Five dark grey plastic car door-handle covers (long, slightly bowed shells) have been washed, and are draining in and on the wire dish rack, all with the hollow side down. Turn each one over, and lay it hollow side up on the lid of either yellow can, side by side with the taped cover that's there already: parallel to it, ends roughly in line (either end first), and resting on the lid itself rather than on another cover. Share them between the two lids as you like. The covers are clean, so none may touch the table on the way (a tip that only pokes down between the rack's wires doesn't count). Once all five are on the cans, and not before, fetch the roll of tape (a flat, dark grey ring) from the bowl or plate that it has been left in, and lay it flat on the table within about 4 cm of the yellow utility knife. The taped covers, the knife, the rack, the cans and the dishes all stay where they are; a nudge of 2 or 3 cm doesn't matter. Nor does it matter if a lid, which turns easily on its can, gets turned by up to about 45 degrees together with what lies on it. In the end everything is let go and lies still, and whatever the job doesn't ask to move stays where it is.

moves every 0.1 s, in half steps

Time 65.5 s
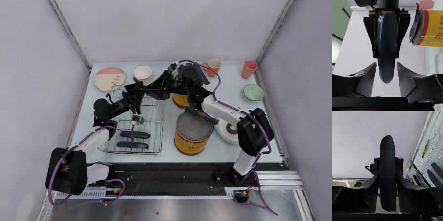C559 R476661372403507525509599508038 L475660376589485543512599510050

hold
hold
hold
hold
R518500519504502492490 L482512481494500502500
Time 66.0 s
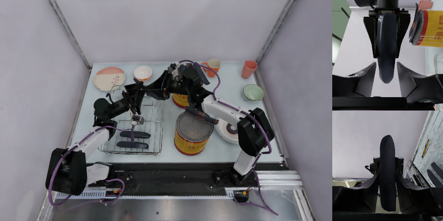C559 R476662372403507525509599508038 L475661376589486543511599510051

R535500536509506481490 L464524462486498505500
R545502544515510470490 L456540455474494508500
R550502550523514459490 L456562458464492511500
R551512548525518453490 L467582470452492514500
R542516536528516449490 L472614485435490516500
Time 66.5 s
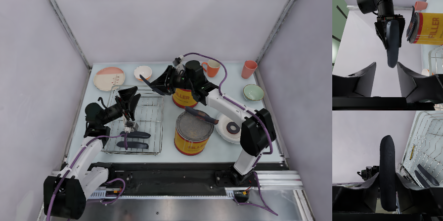C559 R483662378408521532526595514038 L469660367589493546507600502051

R540516528531516447490 L475628493428488519500
R540516528530516445490 L474618491429488518500
R541516527531518444490 L472604488435486519500
R540516526531516444490 L468600486438484519500
R539518524530516442490 L469600483438484519500
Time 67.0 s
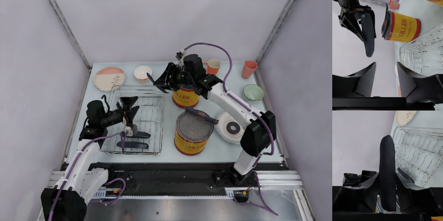C559 R489664383420540545555580524038 L467676363586518548498595468051

R540518526530516442490 L467598481438484519500
R541520530530518442490 L467596481438484519500
R541526535527518442490 L468596479438484519500
R541530537526518440490 L467594477439484521500
R540532540526518440490 L467596474439484521500
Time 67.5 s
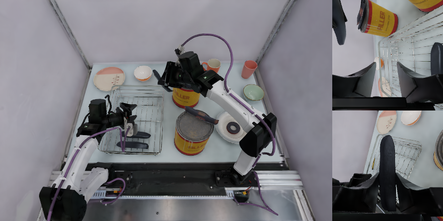C559 R495663386439552560577556530038 L463688360580542544492579440051

R540538540525520438490 L469590473439484521500
R542540539525520438490 L470586472441486520500
R542534542525520438490 L469584470441486520500
R543528543526520440490 L473582468442486519500
R543524543526520440490 L473578465442486519500
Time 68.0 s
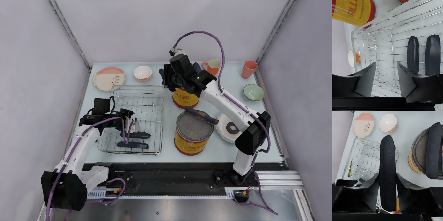C559 R500667390463557573593524528038 L458701356570563532489555417051

R544522542526520440490 L475578464442486519500
R545522547526520443490 L476576463441486517500
R546522551525520446490 L479572463444486517500
R538518544519516457490 L483554468455490512500
R529516545514512468490 L488542472465492510500
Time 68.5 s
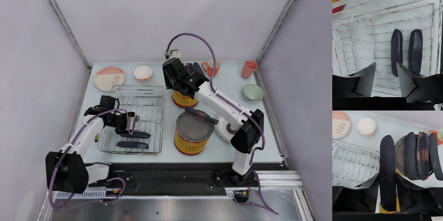C559 R507670395485555583598494521038 L455712352562577516490528405051

R521516544511508478490 L488532476471492508500
R517516545508506484490 L491528480475492506500
R517518545508506487490 L492526481476492504500
R517520542506506488490 L495524482478494503500
R517524542505506489490 L495522482479494505500
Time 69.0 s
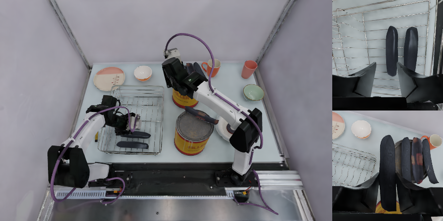C559 R508669398488551585597488520038 L453715350559580510491519402051

R519530541502506489490 L496522483481494504500
R518532539501506487490 L496522483481494504500
R515532536501506487490 L496520483482496503500
R512530528500506490490 L497518485484496502500
R510526525501504492490 L498514487486496500500
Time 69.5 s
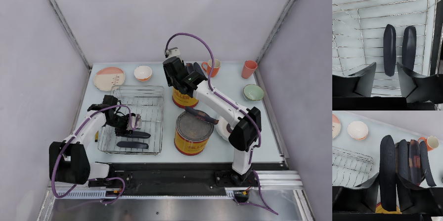C559 R509670401490550586597486519038 L453717349558581507492514401051

R509524523500504493490 L498512487488496501500
R511522522500504493490 L498510487488496501500
R509518520500504493490 L498510487488496501500
R509518520500504493490 L499510488490498500500
R507518517500504493490 L500508493493498500500
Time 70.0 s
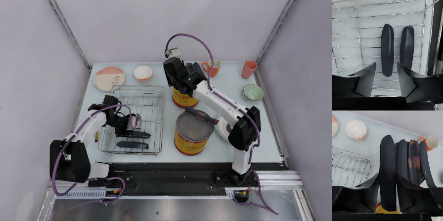C559 R510672402492551586597484519038 L453718348557582505493510401051

R504512512 L499504496
R502502506
R500492503
R500488500
R498490501
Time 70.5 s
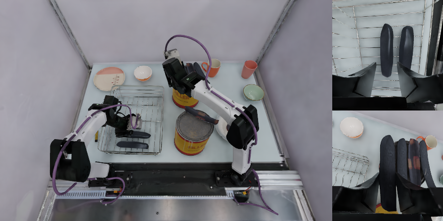C559 R511674404494551586597481518038 L453718348557582504494509401051

R497490500
R498490501
R498490501
R500492500
R499496498
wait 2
R505510518 L494516502
R509520533 L488528504
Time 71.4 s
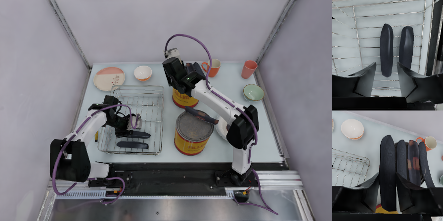C559 R511673404494550586597482517038 L453718348557582504494509401051

R507522534 L487530502
R503532532 L488540504
R493536522 L492542506
R492536516497494502490 L493542507
R489534508496494501490 L495532506
